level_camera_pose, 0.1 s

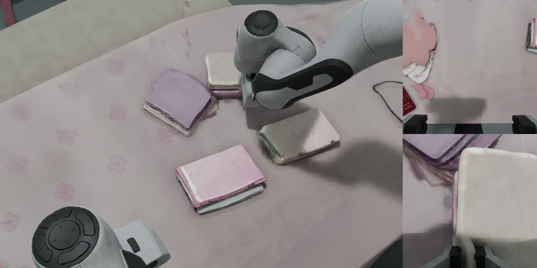R 122 939 757, -2 97 25, -4 -25 97, 9. L -139 711 149, -1 100 2, 83 0 55, 78. Camera 1019, 0 85 52, 100 0 0
R531735439498597525496475597009 L465678287499600502583500555078

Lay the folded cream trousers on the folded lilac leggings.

R531726442498597524496476597000
